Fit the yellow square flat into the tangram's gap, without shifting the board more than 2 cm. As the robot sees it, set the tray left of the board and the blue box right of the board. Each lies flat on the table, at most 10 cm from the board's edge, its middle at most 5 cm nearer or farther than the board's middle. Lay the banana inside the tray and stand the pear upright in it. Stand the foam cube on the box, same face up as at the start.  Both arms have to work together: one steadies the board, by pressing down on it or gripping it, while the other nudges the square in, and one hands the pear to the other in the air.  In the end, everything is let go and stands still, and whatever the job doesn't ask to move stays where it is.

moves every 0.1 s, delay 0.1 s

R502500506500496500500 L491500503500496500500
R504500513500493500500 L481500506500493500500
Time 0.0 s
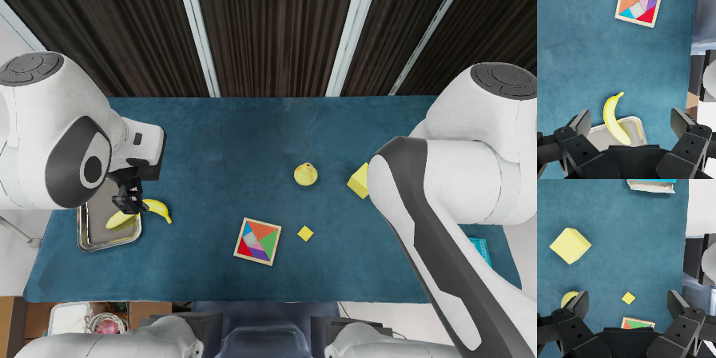C566 R567647303501600497497497400085e560561187 L439647308502600496499496400085e436560192

R507500522500487501500 L467500511501488501493
R509501530500483501500 L455501515501484501493
R510503531499484501500 L455502515500484502493
R511505534498483500500 L453507517499484502494
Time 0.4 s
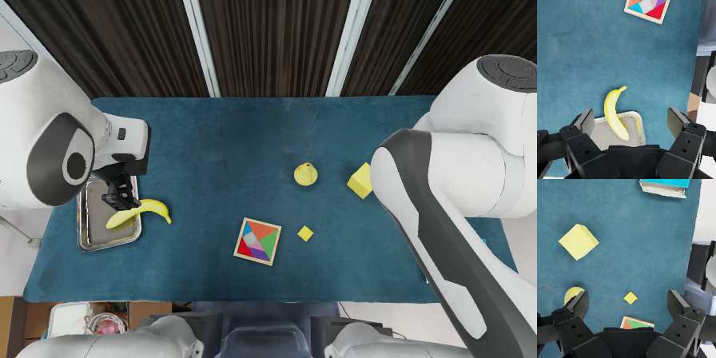C566 R568645307500600499507499400085e561560189 L432646310503600499509499400078e437560193

R511506535498481500500 L453511518499483503495
R511505535498481499500 L454514519498483503495
R512507538499479499500 L455522518498484503500
R512509540499478499500 L456529517498485502500
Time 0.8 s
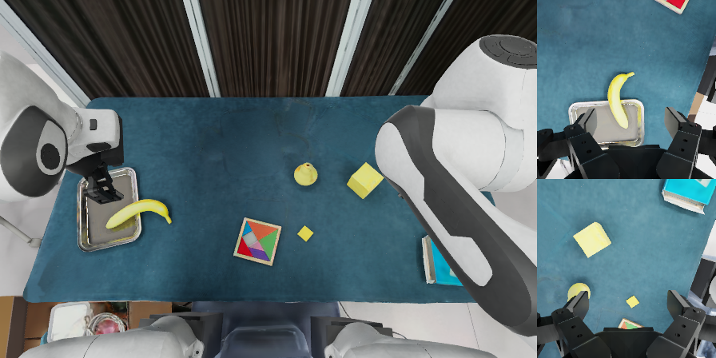C566 R571646316500600500523500403085e563556199 L420647314503600501524500403073e438558197

R511509535499481500500 L463528515498487502500
R511514534498482500500 L469536512498489502494
R511518534499482499500 L474542510498491502494
R511520533499482499500 L478545508498493502495
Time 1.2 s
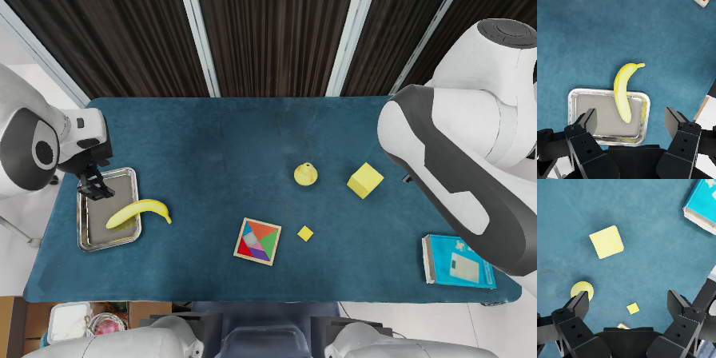C566 R573648325499600500540500408085e565554209 L410655318503600501536500407070e438556206

R510527531499483499500 L482551504498494502500
R510533528499484499500 L485555501498495502500
R509538527499485499500 L487557500498496502500
R507544522499487499500 L489557499498497502500
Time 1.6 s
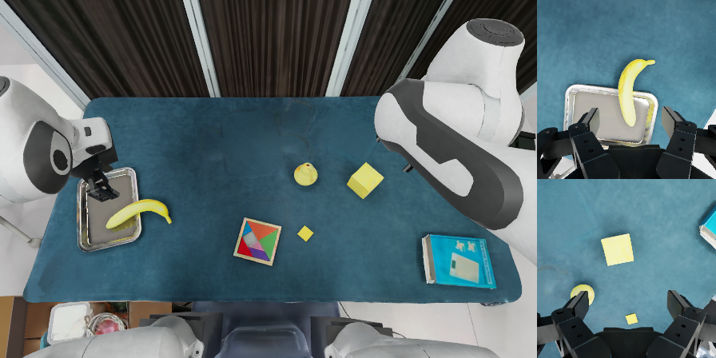C566 R576654333499600500553501415085e565553219 L406667320502600502541501409067e436554215

R506549518499490499500 L489557499498497502500
R504552515499492500500 L489557499498497502500
R502540509499494500500 L491543498498497501500
R501541506499495501500 L492540498498497501500
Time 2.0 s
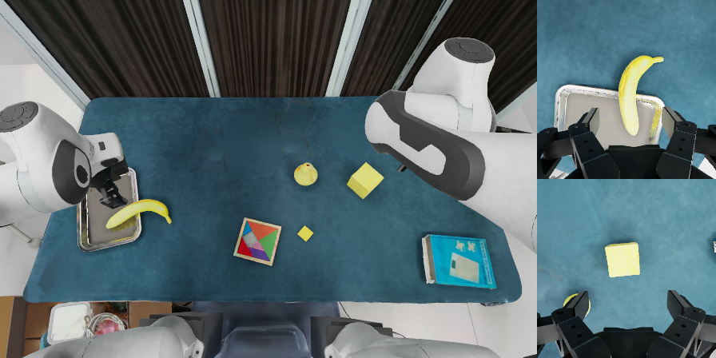C566 R578667338501600500560500420085e565553230 L405682320501600501542501409067e434553226

R500542505500495501500 L492537499498497501500
R500545505500495502500 L493538499499497501500
R499538504500496502500 L494532498
R499537503499496502500 L496528498
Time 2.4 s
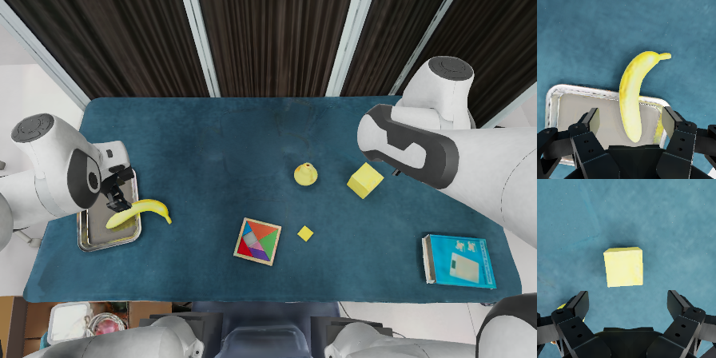C566 R578678339502600500563499423085e565554238 L403691321500600501543500410067e432553235

R499533504500497502500 L497523498
R498530504500497502500 L497519498
R499528503500497502500 L497517498
R499525502500497502500 L498515498
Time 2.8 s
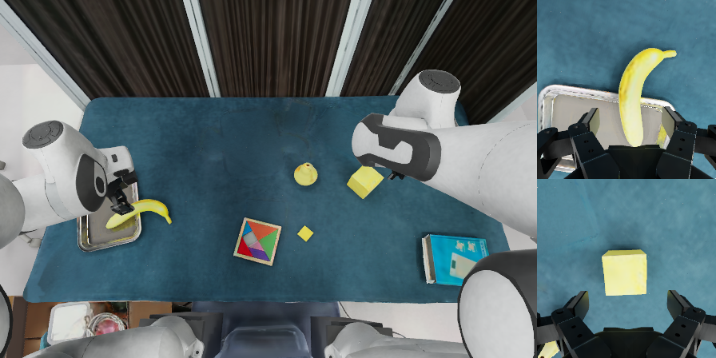C566 R579686340501600499565499424085e565556245 L402696321500600500543500410067e431554240

R499519502 L498513498
R499516501 L499511498
R499514501 L499509498
R499514502 L499508498
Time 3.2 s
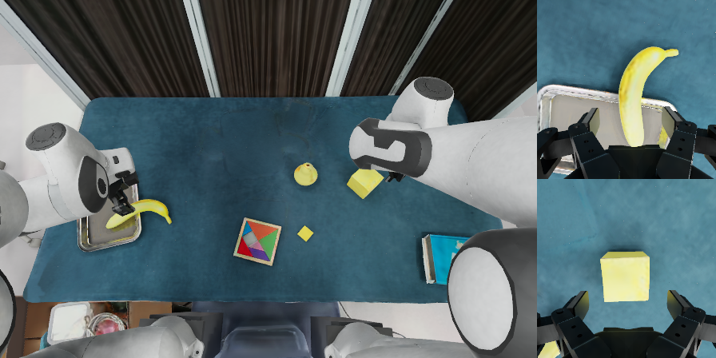C566 R579691341501600499566499425085e564557248 L402697321499600500543500410067e431554242

R499515502 L499507499
R499516501500498501500 L499507498
R499514501 L499506498
R498511501 L500504499
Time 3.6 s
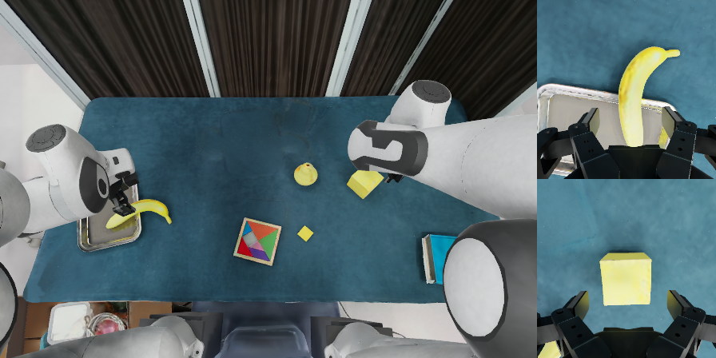C566 R579693341501600499566499425085e564558250 L402699320500600500545500411067e430555243

R498508501
R498506501
R498505501 L500498500
R498505501 L500498500
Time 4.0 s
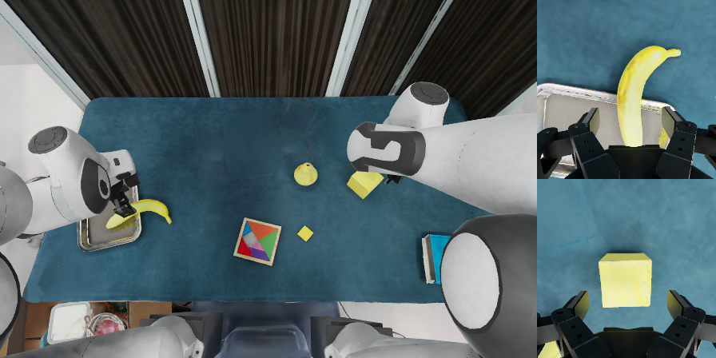C566 R579694341501600499566499425085e564558251 L402700320500600499546499411067e430555244

R498505501 L500498500
R499505501 L500498500
R500503500 L500498500
L500498500
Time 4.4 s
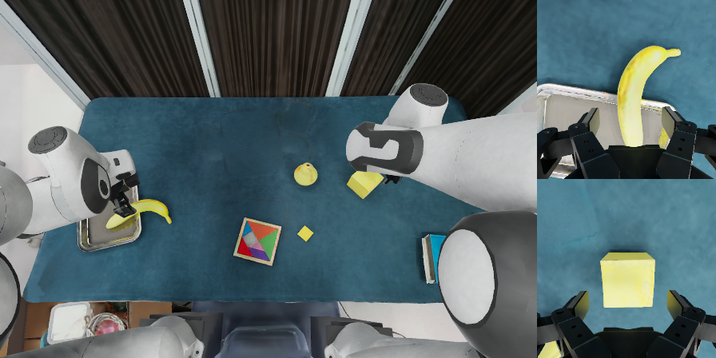C566 R578695341500600499567499426085e564558252 L402700320500600499545499411067e430555244

L500498500
L500498500
L500498500
L500498500
L500498500
L500498500
R500509500 L500507500
R500519500 L501517501
R500533499500501500500 L501529500500501500500
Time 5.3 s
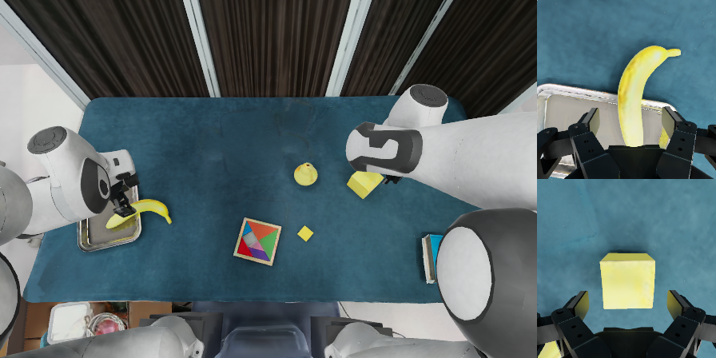C566 R579696341500600500567500426085e564559253 L402700320500600500545500411067e430555245

R500545498 L501542499
R500545497 L502544498
R499540497499501500500 L502543499498502500500
R497530498 L502536501
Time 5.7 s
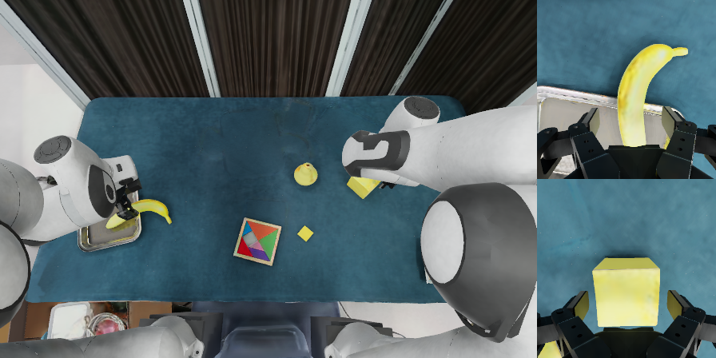C566 R579706341500600500566500425085e563562260 L401707320501600502545501410067e429557250

R497522500 L502529502
R497512501 L501520504
R498506502 L500514505
R498503502 L500510505
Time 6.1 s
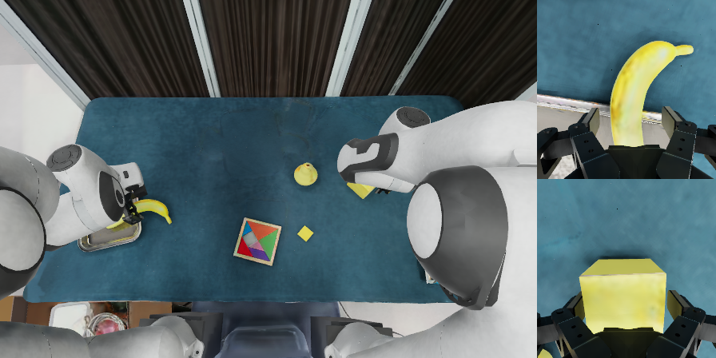C566 R579712340501600499566499425085e563565265 L402713319501600501544501410067e428559257

R498502502 L500509505
R498502502500500501460 L500509505499500500460
R499502501500500501460 L500509505499500500460
R500502501500500500460 L500508505499500500460
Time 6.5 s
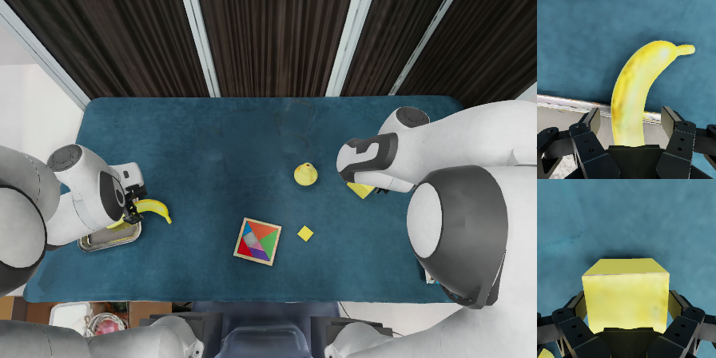C566 R578712341500600500566500425077e563565265 L402713319501600501544501410058e428559258

R501502500500500500460 L500507503499500500460
R501502500500500500460 L500505502499500500464
R501502500500500500460 L500505499499500500468
R501502500500500500460 L500505498499500500469
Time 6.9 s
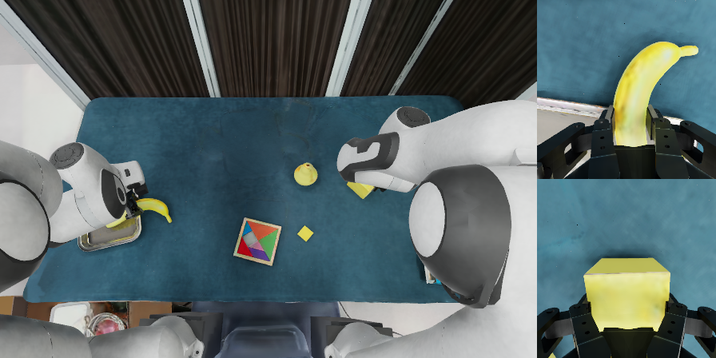C566 R579712341500600500566500424062e564565265 L402714321501600501543501410031e428560259

L500505498499500500469
L500505498
L500505498
L500505498
L500505498
L500505498
L500505498
L500505498
L500505498
R500493499 L500494498
R500485499 L500482498
R500474499 L500474498
R500463498 L501465497
R500461497 L501467496
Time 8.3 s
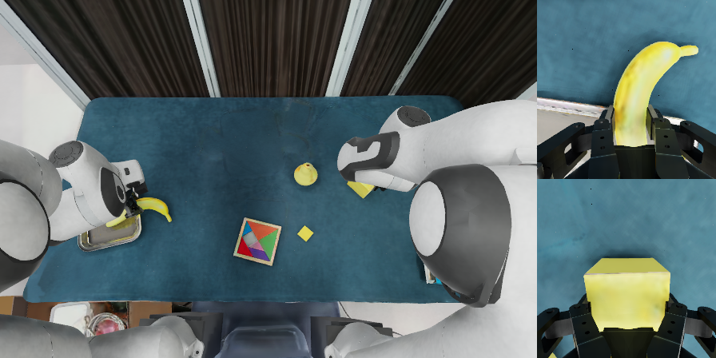C566 R579712342499600500566500424062e564565265 L402713322501600500543500410031e428560259

R500462496 L501470494
R500466494 L502476492
R501472493 L502482490
R501478492 L503485490
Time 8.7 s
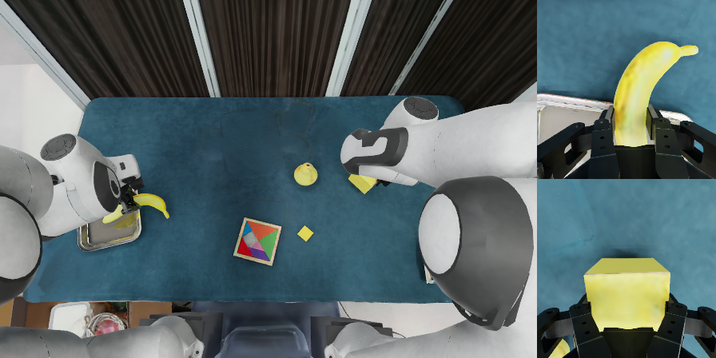C566 R578705343498600501565502424062e564562261 L401709323502600501543500410031e428558255

R501482492 L503486489
R501484491 L503486491
R501485491 L503486495
R501485491 L503488499
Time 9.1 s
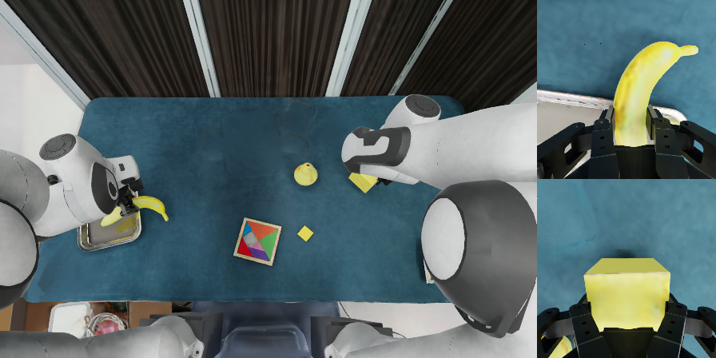C566 R578704343498600501566502425062e564562260 L401708320501600499543498410031e429558253

R501484492 L502491501
R500485493 L501495502
R498488494 L499499502
R497492495 L499502502
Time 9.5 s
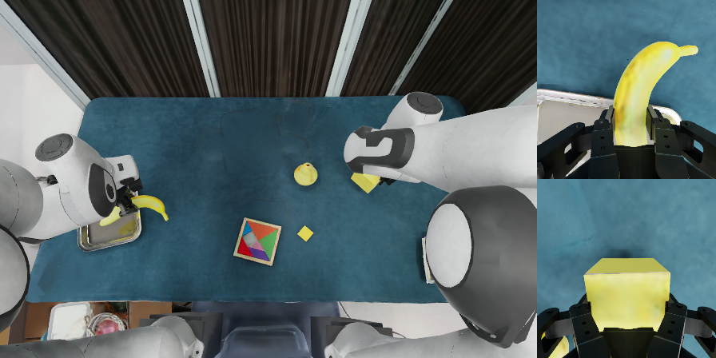C566 R579702342499600500566500425062e564561258 L402704320501600500543500410031e429556249

R497498497 L498504502
R499501499 L498504502
R501503501 L498504502
R502503502 L498504502
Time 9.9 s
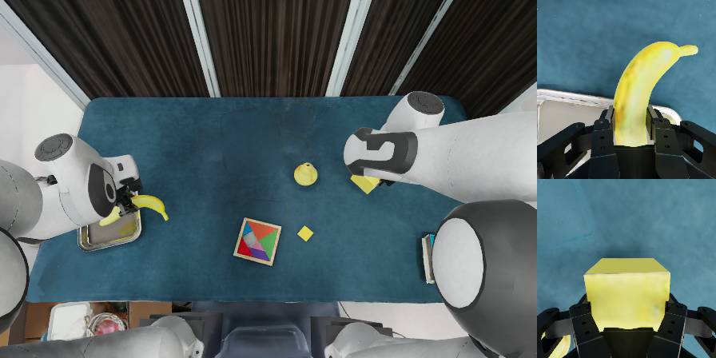C566 R578700340499600500566500425062e564559255 L402704320501600501543500410031e429556248

R502503503 L498504502
R501503503 L498504502
R501503503 L498504502
R501503503 L498503502
R501503503 L498503503
R501503503 L498502503
R501502504 L498501503
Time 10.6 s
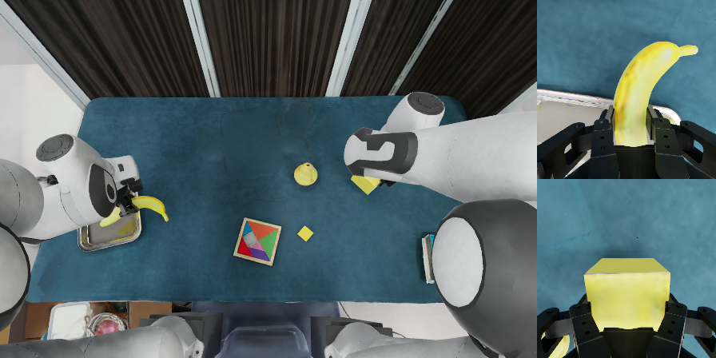C566 R578700340499600500565500424062e564559255 L402705320501600500543500410031e429556249

R501501504 L499500503
R501500504
R500500503
hold
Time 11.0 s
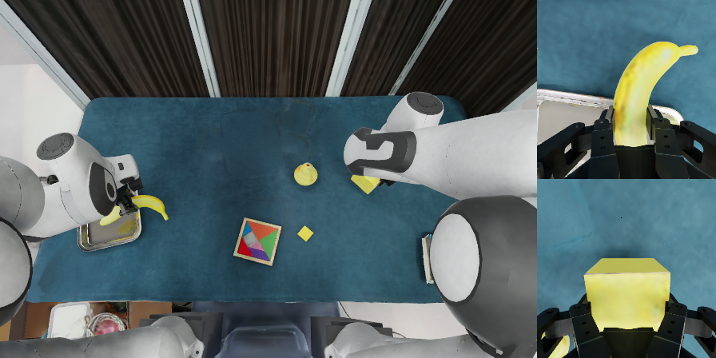C566 R579700341500600500565500424062e564560256 L402705320501600500543500410031e429556250

hold
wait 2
R507500491500503500490 L498500499500496500490
R514499484500506500490 L496500499500492500490
R525499473500510500490 L493500499500488500490
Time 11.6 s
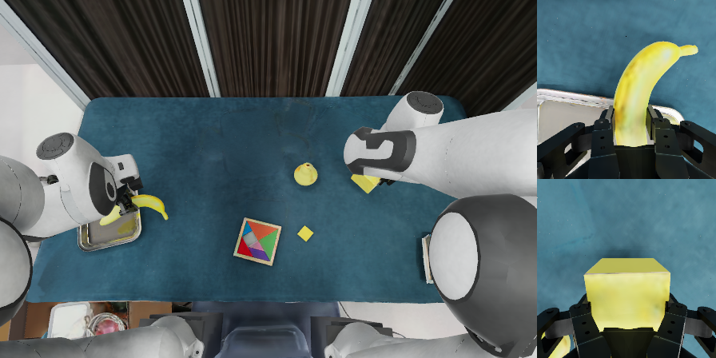C566 R579700341500600500565500424062e564560256 L402705320500600500544500410031e429557250

R532498464500512500490 L490501499501485501490
R532496460500512500490 L489501499501484501490
R532492457501513500490 L488502499501484501490
R530490456501514501490 L488502498500483500490
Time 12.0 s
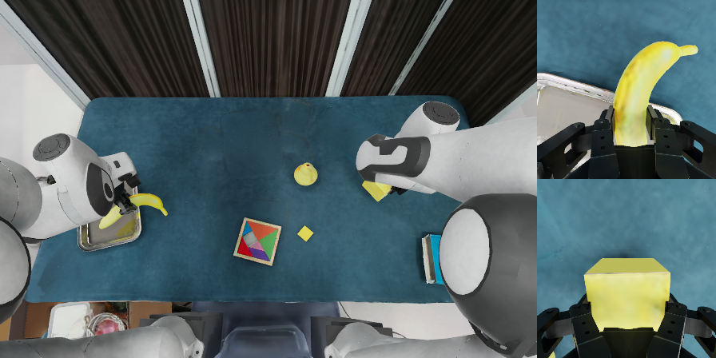C566 R589702334501600498557498418062e566559254 L400705320500600501556501417031e429557250

R529489455502514501490 L487502498500483500490
R520490465502511501490 L490502499500487500490
R520491465502511501490 L489502500500487500490
R520491464501512501490 L489502500501485500490
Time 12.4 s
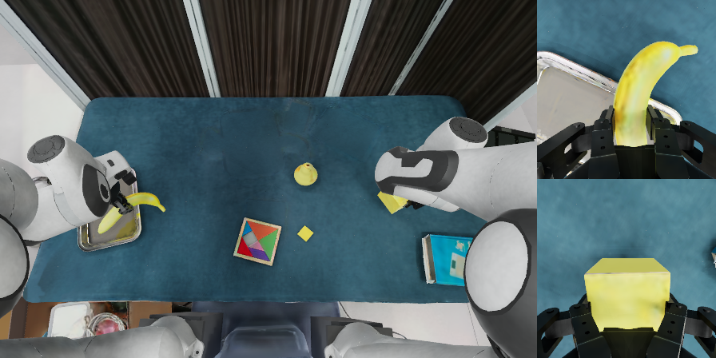C566 R598702324501600499546498411062e569557249 L397705320500600501568501427031e428557250

R525492460501513501490 L488502500501483500490
R519493467501510501490 L490502500501487500490
R520492466502510501490 L490502500501486500490
R521492465502511501490 L490502500501485500490
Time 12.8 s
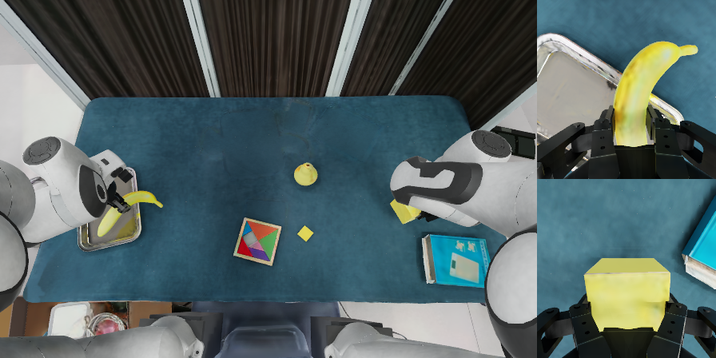C566 R606701316501600498536498407062e571556244 L394706320499600502577502436031e428557251

R524493461502513501490 L489502500501483500490
R518493467502511501490 L491502500500487499490
R519493466502511501490 L490502500500486499490
R519493465502512501490 L489502501501484499490
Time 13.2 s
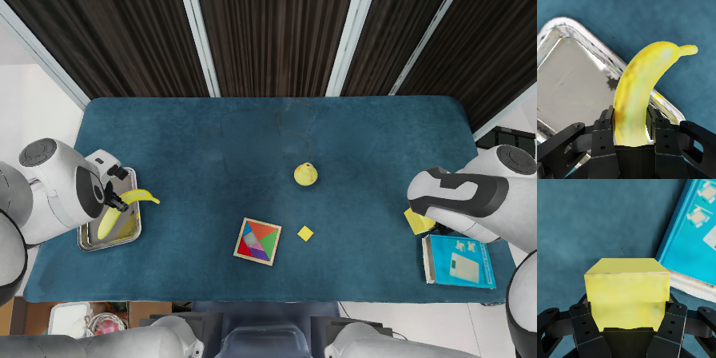C566 R615701308501600498526498403062e573555240 L392706319498600503585503447031e427557251

R523493462502513501490 L489502500501482499490
R516494469502510501490 L491502500501486499490
R517493468502511501490 L491502500501486499490
R518494467502512501490 L491503501501484499490
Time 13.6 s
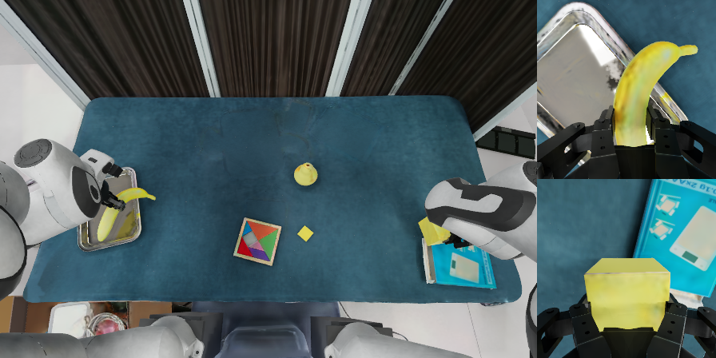C566 R623700299500600498515498401062e574555236 L389706319497600503591504459031e427557252

R522494464502513501490 L490503501502482499490
R515494470502510501490 L492502501501486499490
R517494469502511501490 L491503501502484499490
R517495468502511501490 L489502501502480498490
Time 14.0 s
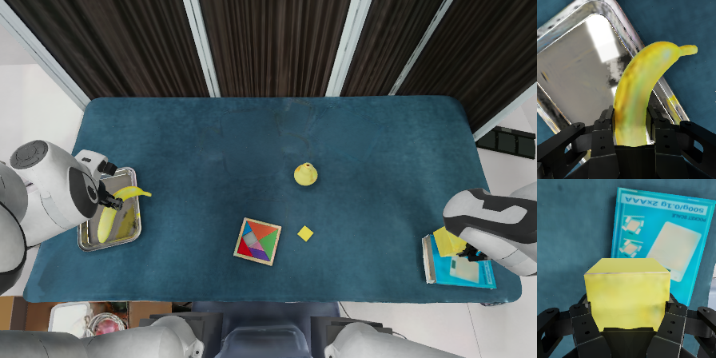C566 R631700290501600498504498400062e576555233 L386706319497600503596504472031e426558253

R514495472502510501490 L490502501502482498490
R511499475502509501490 L488503501502479498490
R508502479502507501490 L486503501502476499490
R502508486502505501490 L484503501502473499490
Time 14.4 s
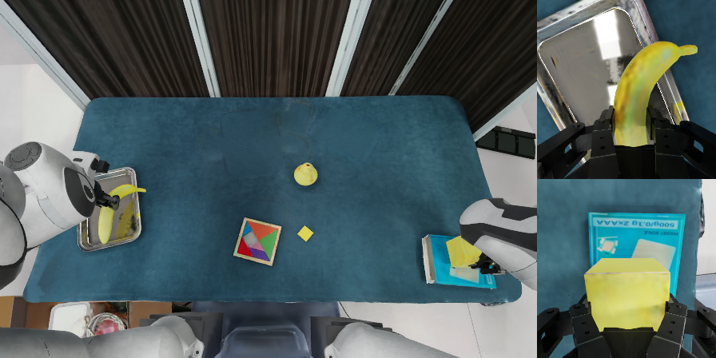C566 R638700283501600498494498400062e577555231 L383707319497600504599504490031e425558254

R497515491502503501490 L483503501502472499490
R494519494 L483503501503472498490
R494522496 L483503501503472498490
R494517497 L484504501503472498490
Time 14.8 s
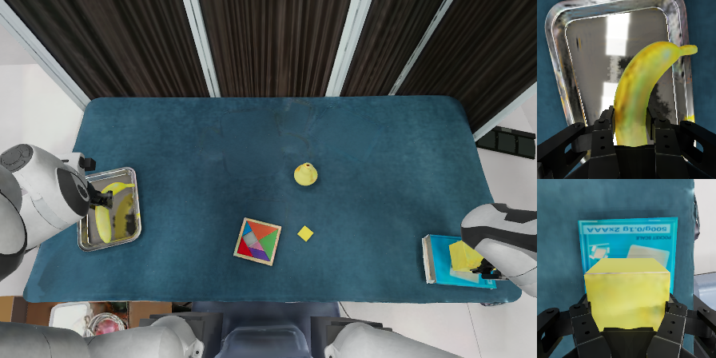C566 R639702281501600500490500400062e578555233 L378707318496600505599504516031e424559255

R494512499 L484504501503471498490
R494507500 L484504502503472498490
R494503502 L485504502502473498490
R494502502501499502523 L487505502502477499490
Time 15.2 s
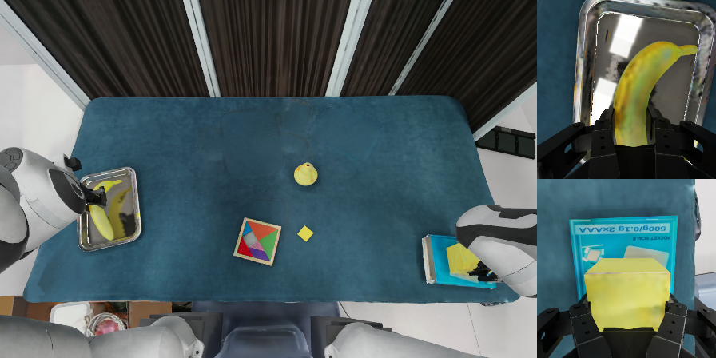C566 R639706280501600499490499401062e579556237 L373708318495600506591502542031e424560257

R494502502501499502523 L490506502502481499490
R495502501501499501523 L494513502502487499490
R495502500501499501518 L498519503501491499490
R496491499500500501506 L500523503501494499490
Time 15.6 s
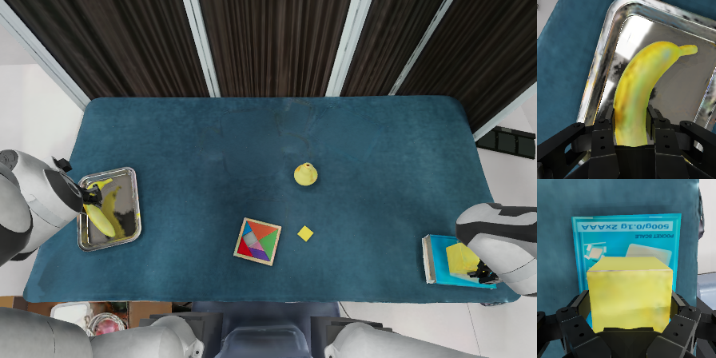C566 R638706281500600500491500400082e579556237 L370709318494600507582501557031e423561260

R498480499 L501525503500497499490
R499465499 L500519503
R499450499 L499512503
R501452498 L499506502
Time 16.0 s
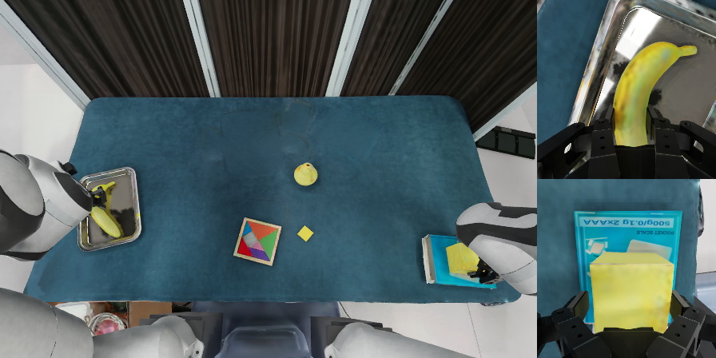C566 R637703281499600498493498400085e578555234 L370715318493600506580502560031e422564265

R502454496502503499500 L500505501501500498521
R502460493502503499500 L501505501501500498521
R502472492 L501505501500500498521
R502481492499502498500 L501504501500500499515
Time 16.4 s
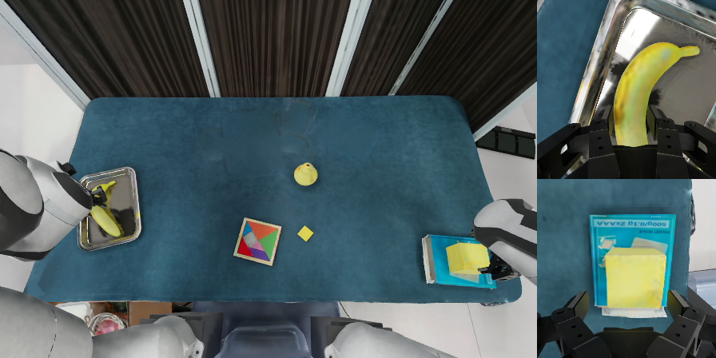C566 R637692282498600501493501400085e574554222 L370715318494600507580500560043e421564265

R502488492498502498500 L500490501
R502493492498503498500 L499475501
R502494491498503498500 L495465495500505500500
R502494491498503498500 L494458489498509499500
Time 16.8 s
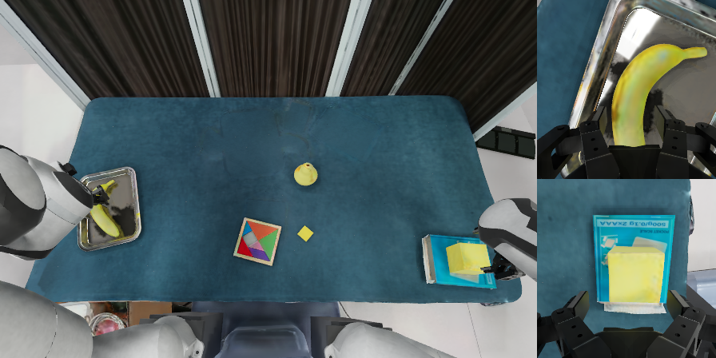C566 R637690282498600501494501400085e572553218 L369716319494600507581501559052e421565266

R502494492498502499500 L492459481497514497491
R500494495 L492464477497516496491
R500495498 L494471477497515497492
R499497500 L494478477497514497495
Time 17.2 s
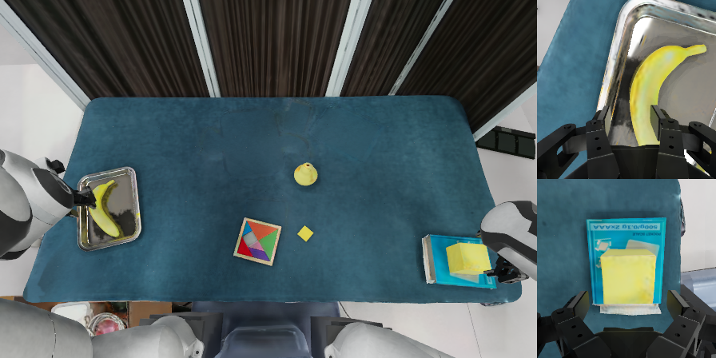C566 R638689280499600499491499400085e572553217 L364709316496600504587502549043e421562261

L496482479497513497495
R499502500 L497484480498512497495
R499503500 L498484482498511498500
R500503500 L498484484498509498500
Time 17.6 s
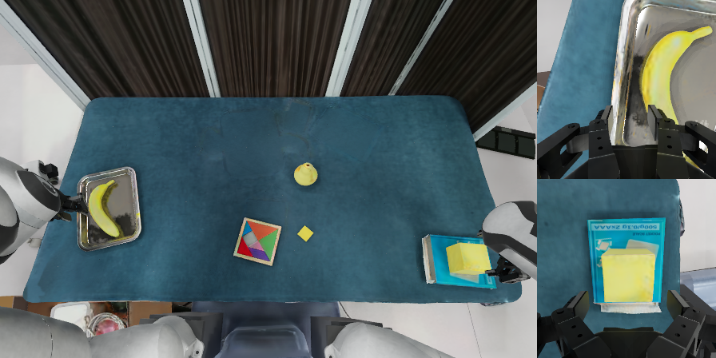C566 R637688280499600500491500400085e571554216 L361707312498600502592501538038e420561258

R501502500 L501484487499506498500
L501484487499506498500
R501501501 L501483487499507498500
R501501501 L500483485499508498500
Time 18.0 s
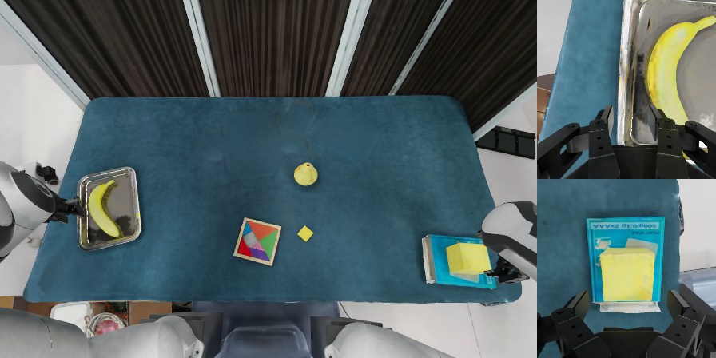C566 R637688280499600500491500400085e571554216 L359707310499600501595501533038e419561257

R501501501 L501483487499506499500
R501501501 L502484488499504499500
R501501501 L504485490
R501501501 L506485491
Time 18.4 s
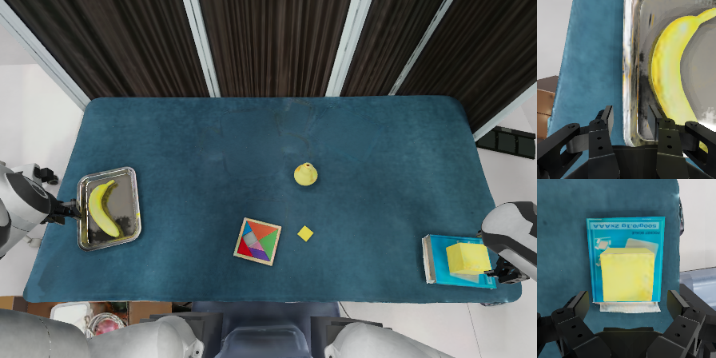C566 R637688280499600500491500400085e571554216 L358706309499600501596501529038e419561257

R501501501 L506485491
R501501501 L506485491
R501501501 L505485493
R501501501 L505487496
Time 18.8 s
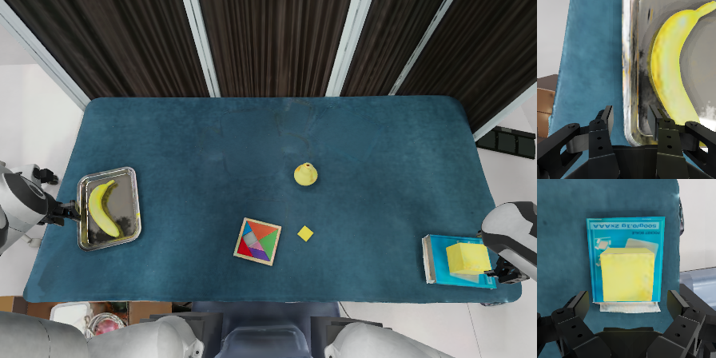C566 R637688280499600500491500400085e571554216 L358705307500600499596500527038e419560255

R501501501 L505491498
L505496500
L504500501
L501502501
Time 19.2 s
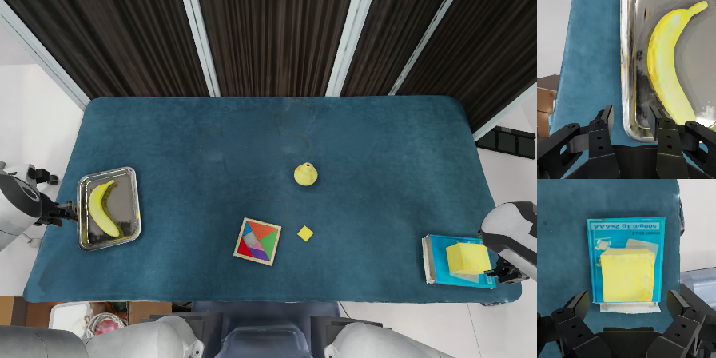C566 R637688280499600500491500400085e571554216 L359702306501600500596499527038e420558251

L499503502
L498502503
L498502503
L498502503
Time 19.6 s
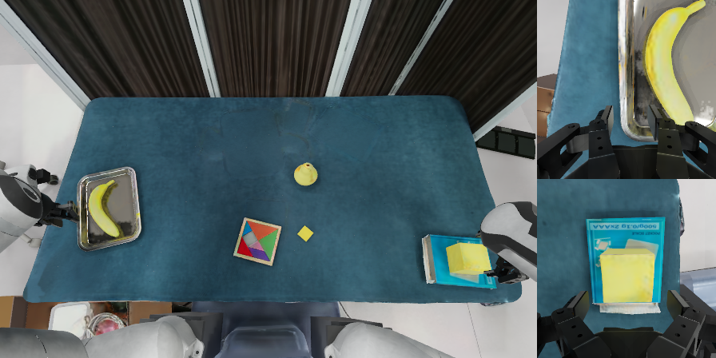C566 R637689280500600500491499400085e571553216 L360702306501600500596499527038e420558251

L497502502
L496502502
L496502501
L497503501
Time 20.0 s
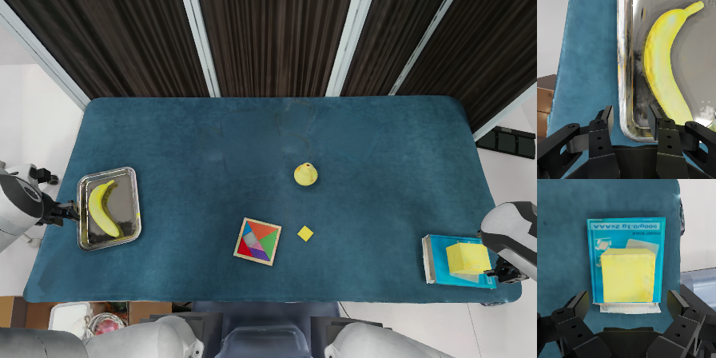C566 R637688280500600500492500400085e571553216 L360702306501600501596499527038e421558251

L497503500
L497503500
R490500501500502500500 L494512503
R479500503500504500500 L491522506
R465500506500507500495 L492531506
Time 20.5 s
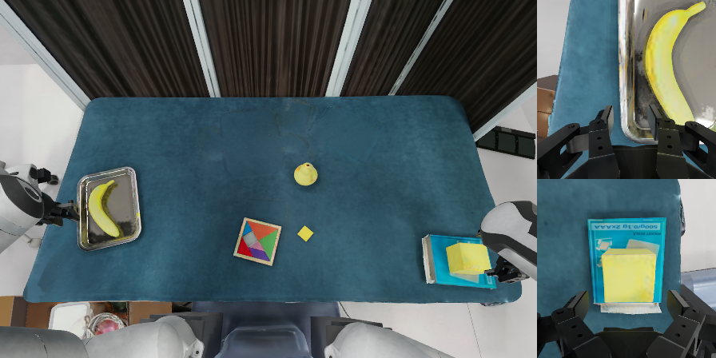C566 R637688281500600500491500400085e571553216 L359703306500600501596500527038e420559252

R453500507500508500495 L494538507
R451498505501507500495 L497538506
R448496504502508500500 L497531504
R447493503503508500500 L497524504
